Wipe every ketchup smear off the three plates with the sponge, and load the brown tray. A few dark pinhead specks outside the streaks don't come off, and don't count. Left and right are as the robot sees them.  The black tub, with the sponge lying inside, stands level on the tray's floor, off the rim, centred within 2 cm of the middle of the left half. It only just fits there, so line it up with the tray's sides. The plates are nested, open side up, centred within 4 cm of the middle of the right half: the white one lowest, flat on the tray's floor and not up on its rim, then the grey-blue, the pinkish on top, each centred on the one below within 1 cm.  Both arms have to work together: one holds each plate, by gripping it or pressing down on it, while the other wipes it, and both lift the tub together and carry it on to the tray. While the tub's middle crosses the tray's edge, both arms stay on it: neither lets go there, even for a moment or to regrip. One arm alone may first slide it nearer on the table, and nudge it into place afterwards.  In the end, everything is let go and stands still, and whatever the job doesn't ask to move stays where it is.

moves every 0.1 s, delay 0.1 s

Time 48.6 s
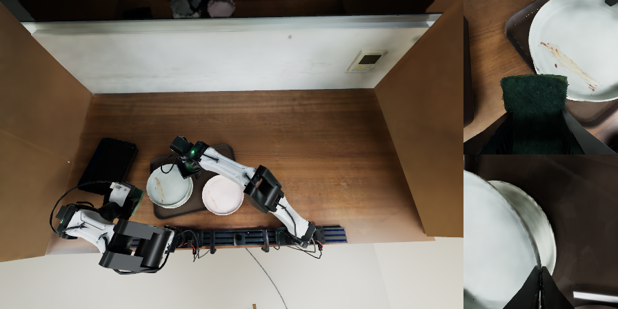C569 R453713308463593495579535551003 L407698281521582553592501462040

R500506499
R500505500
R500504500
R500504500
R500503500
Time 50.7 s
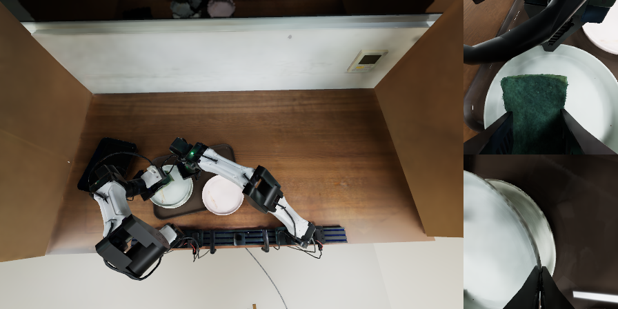C569 R453715308464593495580533550003 L432702299547579539557507418040

L502536493
L501530491
L497519501498501499490
L494512511498501498490
L493507512
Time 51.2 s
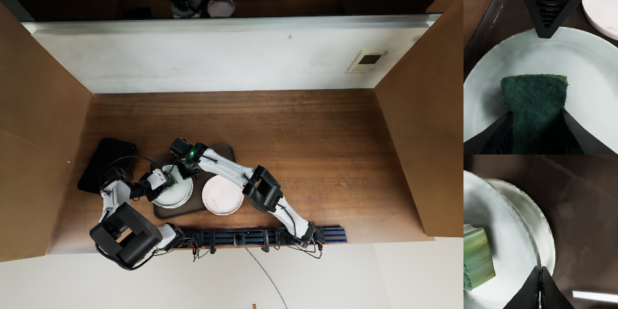C569 R454716308465594495580532550003 L433713299550579536554503416040

R498496500 L493503512
R498495499 L500502495501500502490
R498495499 L504501483502500503490
R498495499 L511502474503500503490
R498496499 L515503470504500504490
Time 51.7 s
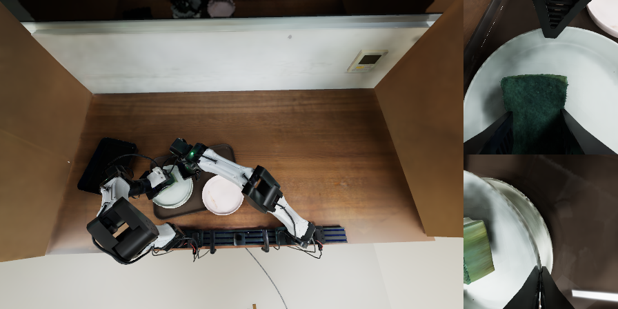C569 R454716308465594495580532550003 L433713300550579536554505416040

R498496500 L512503477503500503490
R498496500 L507504486
R498496500 L496504500499500500490
R499496501 L489504510498500499490
R499496501 L485503520497500498490
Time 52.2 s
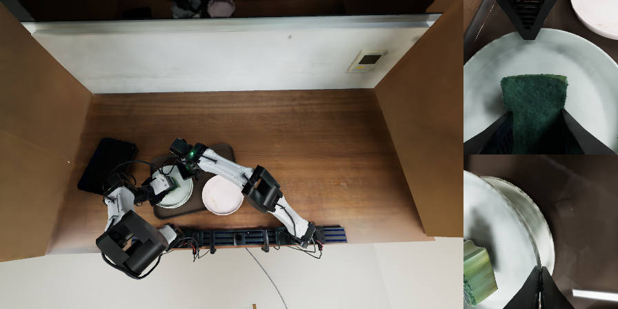C569 R454716308465594495580533550003 L435713296549579538554508416040

R498496500 L484501525
R499496500 L491501516
R498496500 L496501506
R499496500 L502501491
R499496501 L506501482501499502490
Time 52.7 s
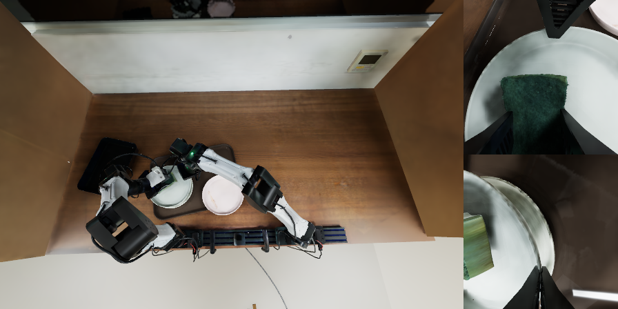C569 R453716308465593495580533550003 L432713301550579536553505416040

R499497501 L510501476503499503490
R499497501 L514502473503499503490
R499497501 L508503482
R499497502 L502503492
R499497502 L494503503499500499490
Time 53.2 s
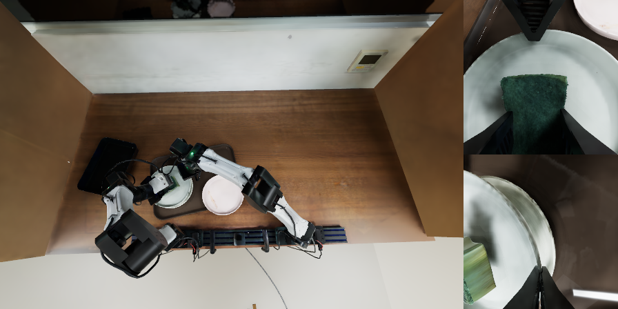C569 R453716308465593494580533550003 L435712296548579539554509416040

R500498501 L489503511498500499490
L491502509
L495501502
L499499498
L500498497
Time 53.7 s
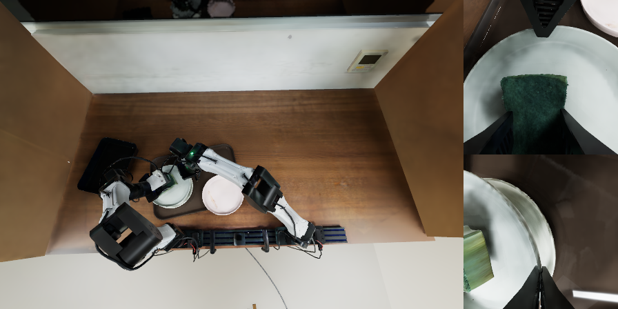C569 R453715308464593495580533550003 L433712298549578538554507416040

L499496497
L499494498
L499480500
L501466502
L500467504502499503490
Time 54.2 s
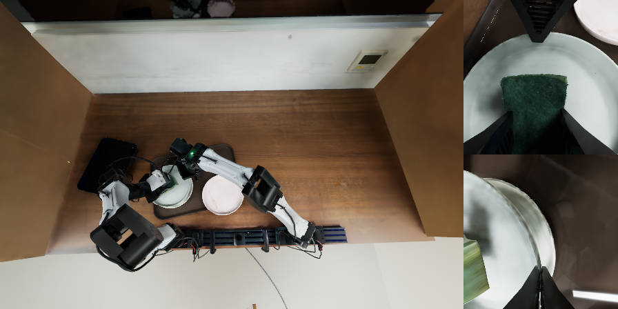C569 R453715308464593495580533550003 L434709297551578536554504416040

R500504500 L492472500502494503490
R500508500 L486477492500489501490
R500512499 L476483486499483501490
R503518497 L466489482499479502490
R506523496499500497498 L464495479498477502490
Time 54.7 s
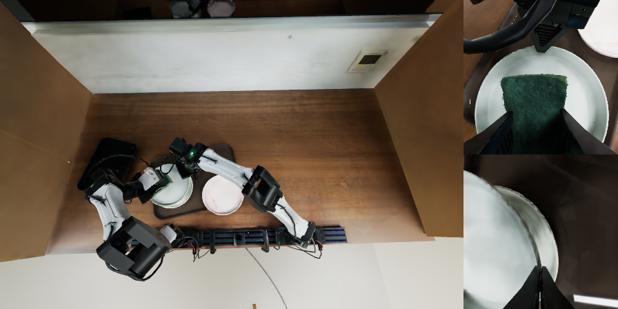C569 R451715309461592497579535551003 L428698294545579543565504424040

R507525495499500496498 L464497477497477501490
R507522495499500496498 L475497483497484502490
R507518495499500496498 L477498483497486502490
R508516496498501496498 L477498483497486502490
R508515497499501496498 L476499482497485502490
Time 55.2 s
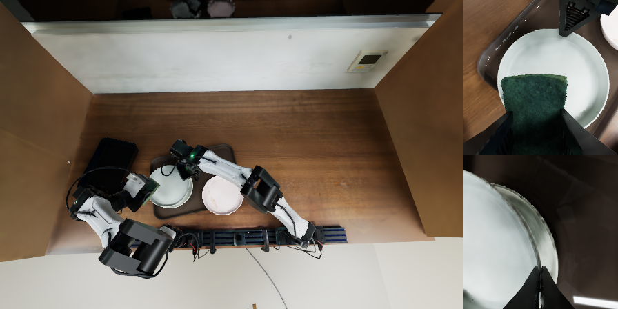C569 R451718309461592497579535551003 L418697288534579551581502442040

R507515497499501496498 L483499487497490502490
R507514497499501496498 L486500488497491501490
R506511498499501497498 L486500488497491501490
R504509500 L486501488497491501490
R503506501 L488501489497492501490
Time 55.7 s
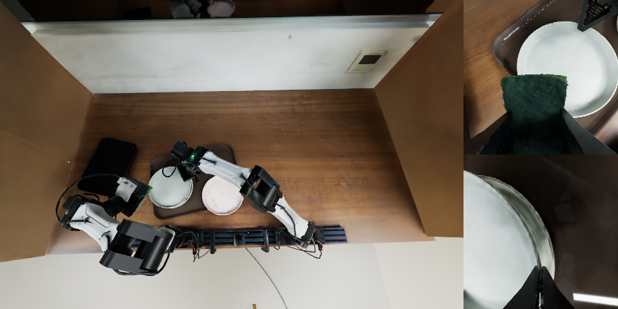C569 R453721307463593496579534550003 L412696285528580553587502451040

R501504501 L488501489497493501490
R501504501 L488501489497493501490
R501504501 L488502489497493500490
R501503500 L490502490496493500490
R501503500 L493503491497495500490
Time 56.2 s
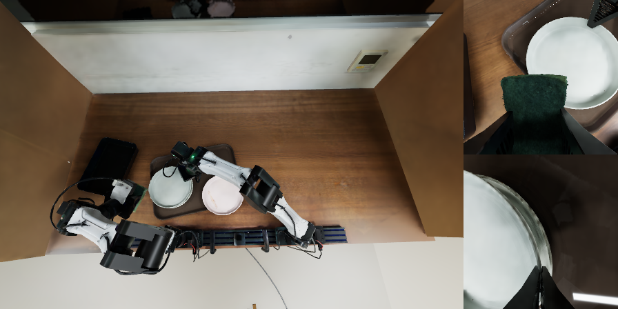C569 R453721308464593496580533550003 L409696283524580554590502457040

R501503500 L495502493497496500490
R501503500 L495502493497497500490
R501503500 L496502494497497500490
R501502500 L496503494498497500490
L497503495
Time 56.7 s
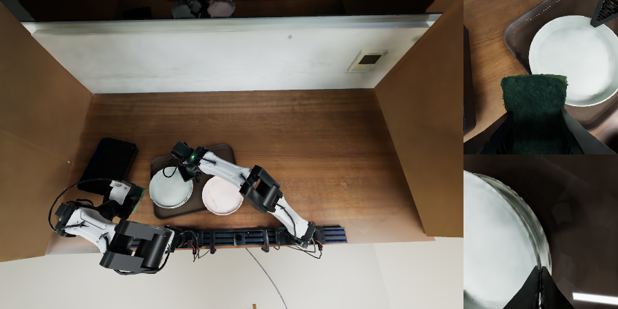C569 R453721308464593496580533550003 L408696282523581554591501460040

L498502497
L500502498
hold
hold
hold
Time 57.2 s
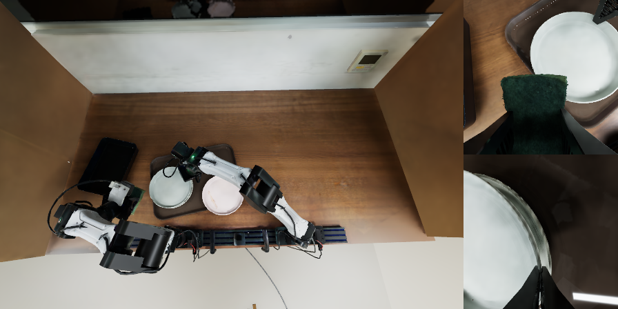C569 R453721308464593496580533550003 L407696281522582553592501461040

hold
R500501500500500499532
R500501500500500499532
R500501500500500500519
hold
hold
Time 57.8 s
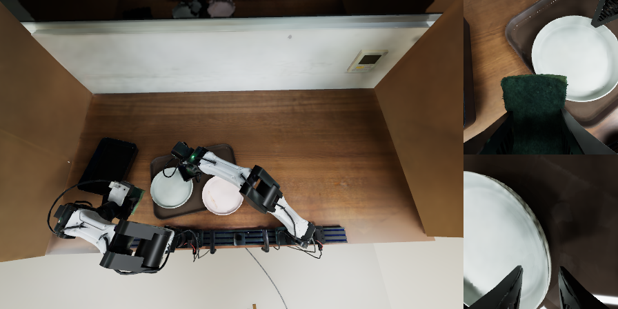C569 R453721308464593496580533550034 L407696281522582553592501461040

hold
hold
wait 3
R501489501
R503477502
R508458503
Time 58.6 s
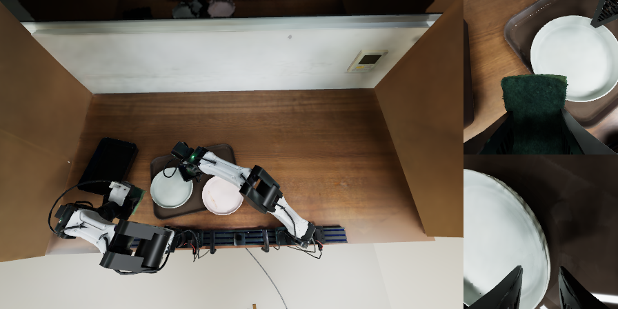C569 R454721307466594495581532550034 L408696281522582553592500461040

R509439505502500503500
R519443502501505504500
R526447501501510507500
R527459500500512506500
R533475495498513503500
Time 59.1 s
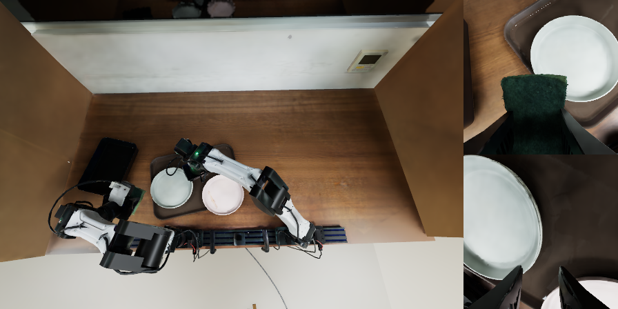C569 R462710305468595494584531546034 L408696281522582553592500461040

R537486492496514501500
R541487489496514500500
R540482491496515502500
R539480492497515503500
R539482492497515502500
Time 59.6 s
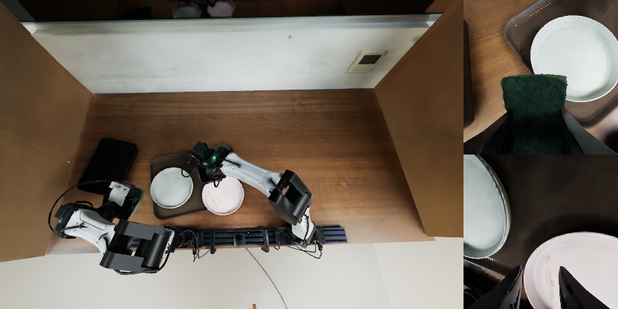C569 R478709300470595494591530530034 L408696281522582553592500461040

R539485490496515502500
R539486489496515502500
R538487490496514502500
R538487490496514502500
R538488489496514502500
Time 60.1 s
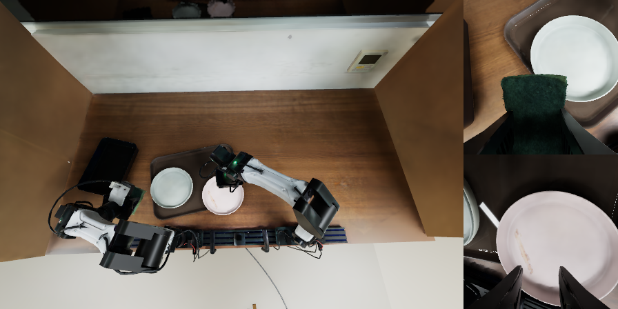C569 R496708294472596493595529509034 L408696281522582553592500461039

R536489489496514502500
R525490492497510503500
R521491493498509502500
R520493492497507502500
R520492492498507501500
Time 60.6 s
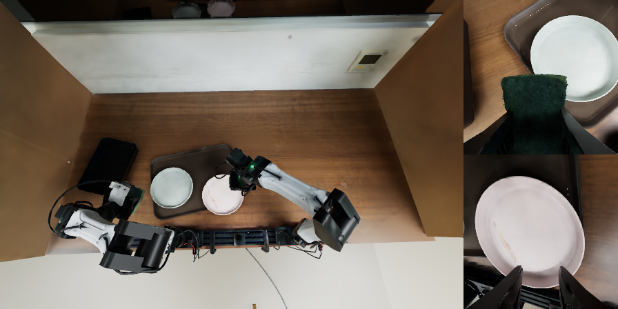C569 R507707291471596494596528497034 L408696281522582553592500461039

R518492494498506502500
R514492494498505502500
R513493495498505502500
R511493495499504502500
R511493495499504502500
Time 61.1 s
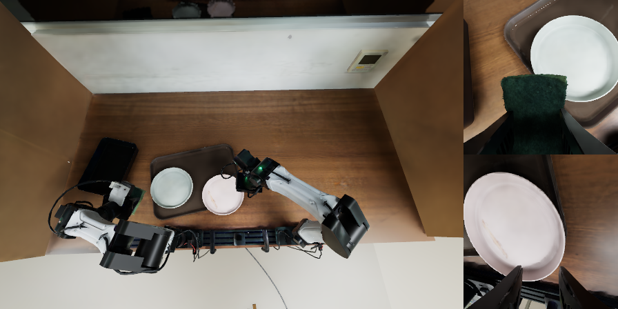C569 R513706289472596493596528489034 L408696281522582553592500461039

R511493495499504502500
R510494495499504501500
R507494496499503502500
R505494497
R504494497
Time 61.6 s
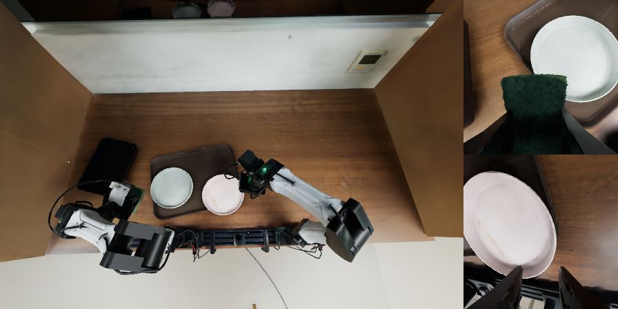C569 R515706288472596493595527486034 L408696281522582553592500461039

R503494498
R503494498
R503494498
R502495498
R501497498
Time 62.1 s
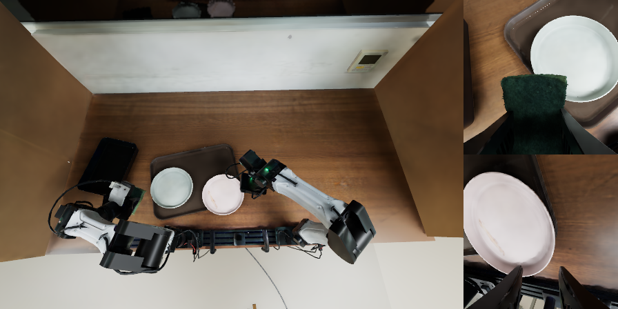C569 R516705288470595494595529486034 L408696281522582553592500461039

hold
hold
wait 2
R496514498
R493525496
R493525495
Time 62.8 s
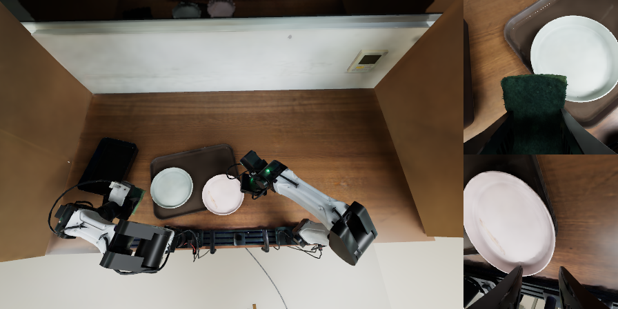C569 R516706288469595494594530485034 L408696281522582553592500461039

R494525494
R493525495498499498500
R494524495498499498500
R495522495498499498500
R496518495
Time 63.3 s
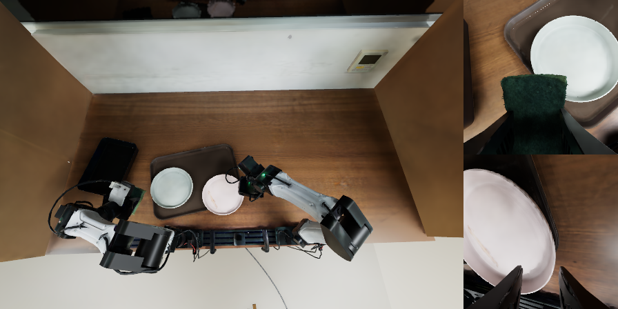C569 R514715287468595494594531483034 L408696281522582553592500461039

R496516496
R496515496
R496515497
R497515497
R497514497
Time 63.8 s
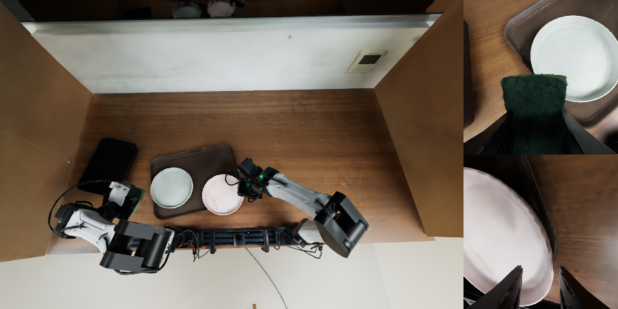C569 R513719287468595494594531483034 L408696281522582553592500461039

R498511497
R497509497
R497507497
R497507497
R497506497
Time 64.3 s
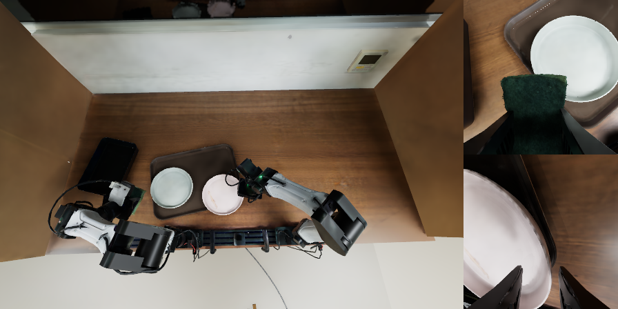C569 R513721287468595494594530483034 L408696281522582553592500461039

R497506497
R498505498
R499503500
hold
hold
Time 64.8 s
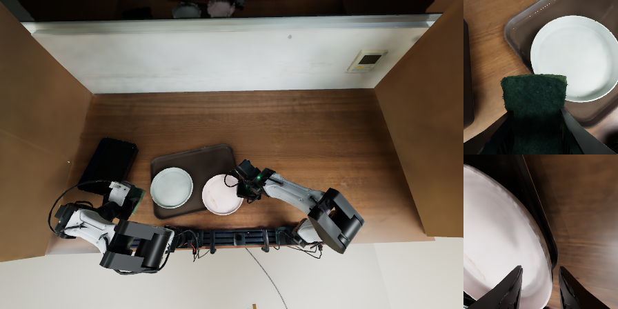C569 R513722286469595492594529484034 L408696281522582553592500461039

hold
hold
R500500500500499500467
R500500500500499500467
R500499500500500500489
hold
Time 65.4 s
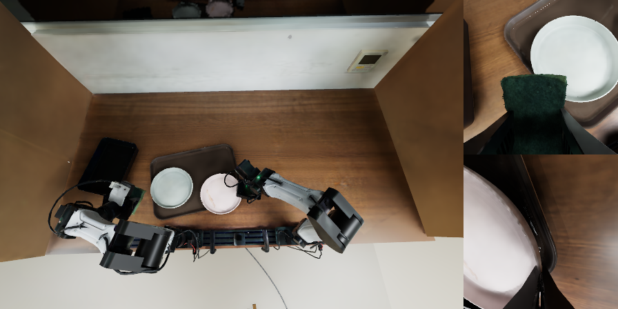C569 R513722286470595492594529484003 L408696281522582553592500461039

hold
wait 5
R499484501504500502498
R499469501507500504498
R497463503509500506498
R488460508510499507498 L505500492499502500490
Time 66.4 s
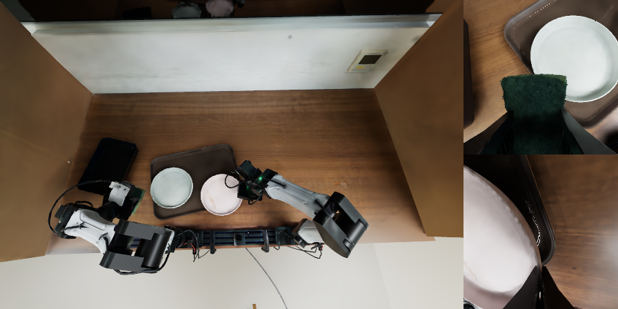C569 R514718284469595493594530485003 L408696281522582553592500461039

R480460511510498506498 L511500484499503501490
R479466512509498506498 L512500484499503501490
R470474515508495505498 L507499490499504502490
R463484516505493503498 L503500495499503502490
R455490517504490501498 L503501496
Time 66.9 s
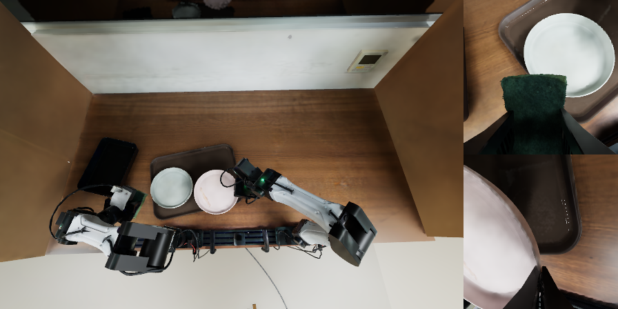C569 R507707287464593500593536492003 L410696278523581554592501460039

R455496516502489500498 L502501496
R455496516503488500498 L502500497
R454495517503488501498 L502500497
R467495512503491502498 L502500497
R467495512502491502498 L501500498
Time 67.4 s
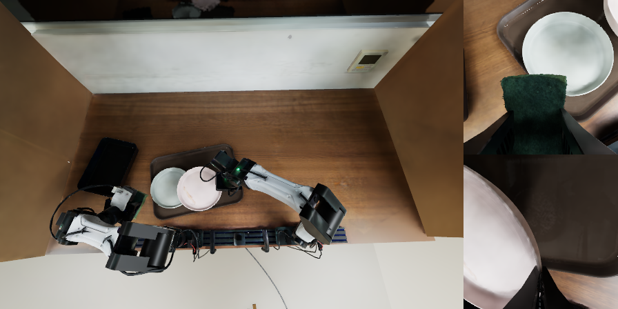C569 R490707292465594496594535505003 L410696277523581553591501459039

R463495512502490501498
R453496515502488501498
R452497514502487501498
R452497514502487502498
R452496514502487503498
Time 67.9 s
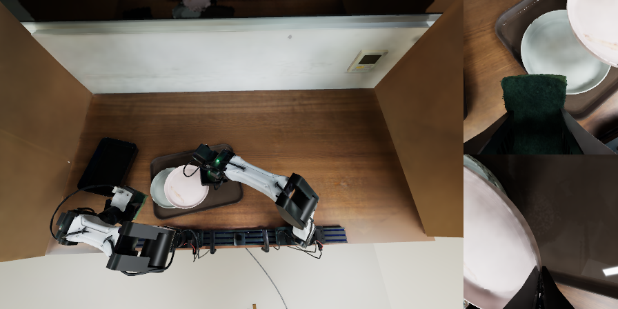C569 R476707298468595493593532517003 L411696277523582552591501459039

R466497509501490503498
R468498507501489503498
R469498506500489502498
R465499507501489503498
R469501505500490503498
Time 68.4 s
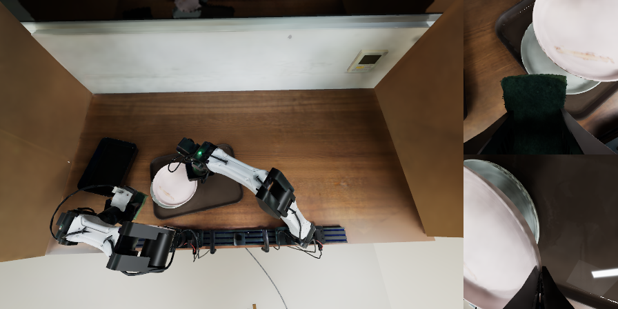C569 R462707303470595490590531529003 L411696277523582552591501459039

R476500503500492503498
R482503503500494503498
R487506501499496503498
R489508500499497502498
R490510499499498502498
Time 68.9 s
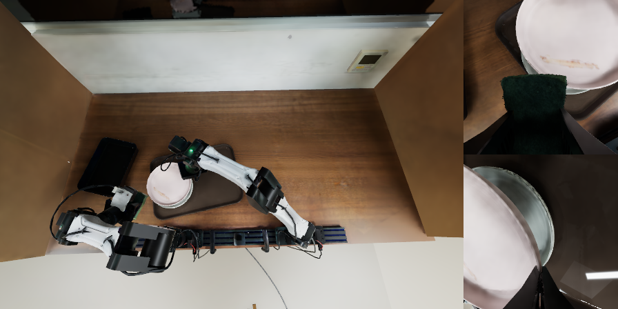C569 R457709304471595489589531534003 L411696277523582552591501459039

R489509500499498503498
R489509501499498503498
R491510500
R492509499
R492505500499498503498
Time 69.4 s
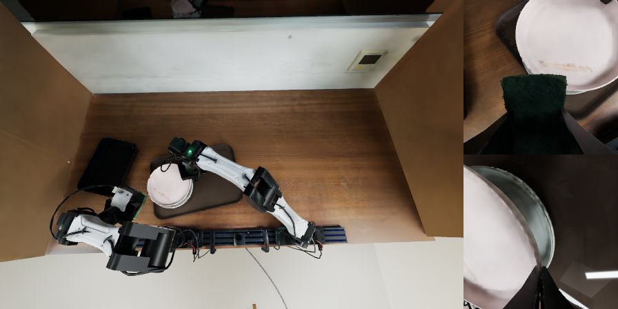C569 R456712304471595488589531534003 L411696277523582552591501459039

R492502500499498503498
R493502499
R494502499
R494502499
R494501500
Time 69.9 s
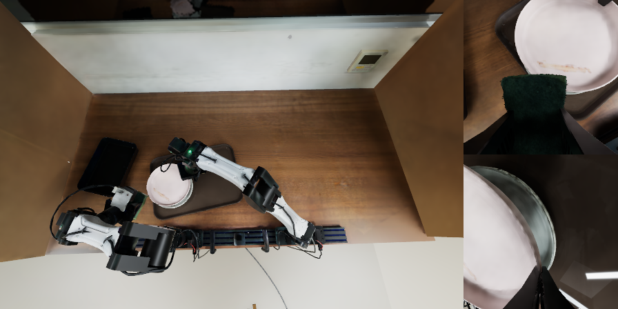C569 R456712304470595488588532535003 L411696277523582552591501459039

R495500500
R497498500
R498498500
hold
hold
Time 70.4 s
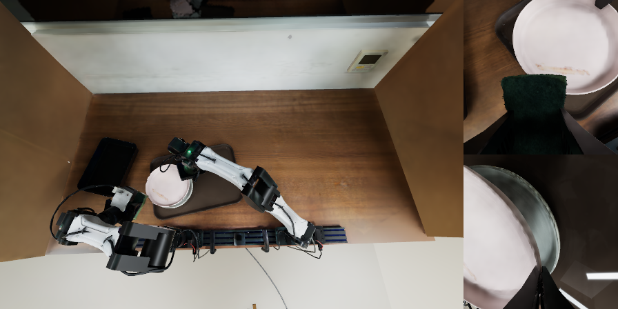C569 R454713304469594487587534535003 L411696277523582552591501459039

hold
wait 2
L512500510501506501490
L523501519503512502490
L527502522503513501490
L530503525504513500490
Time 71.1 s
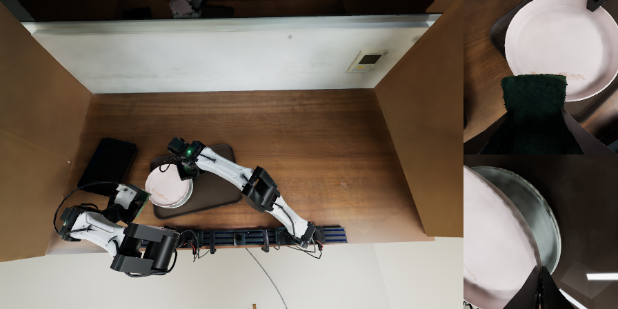C569 R454712304469594487587534536003 L415696279525582551587503452039

L531504527504513501490
L529503525504511500490
L530503525503511499490
L532504527503513499490
L529504522502511498490
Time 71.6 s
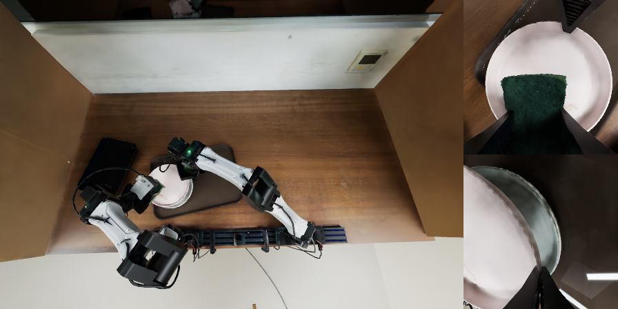C569 R454712304469594487587534536003 L428696290533581549573511432039

L523513516501507497490
L518523513501504498490
L513532507500502497490
L508535501499500496490
L504531497498500496490
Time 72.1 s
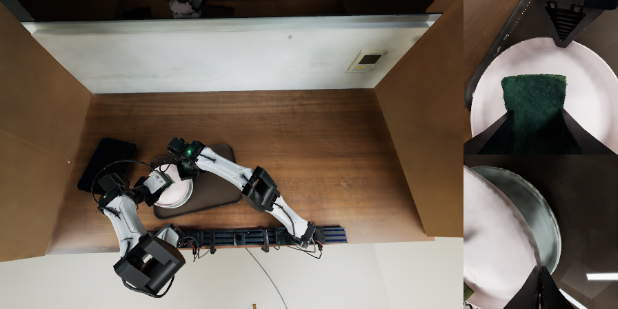C569 R454712304469594487587534536003 L433704295536580549567514427039

L503526496498500496490
L496516505498501497490
L489509514498501497490
L488505514
R499497499 L489501513
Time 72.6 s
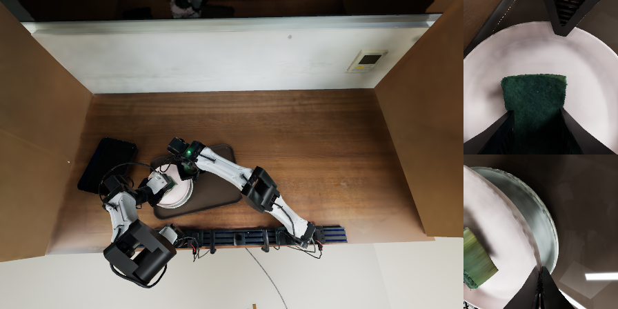C569 R455713304470595488588532536003 L432711296540579546568507427039

R499496498 L501501500
R499496498 L509501489502500503490
R499496499 L518502483503500503490
R500497500 L525504481503501503490
R500497501 L518505487
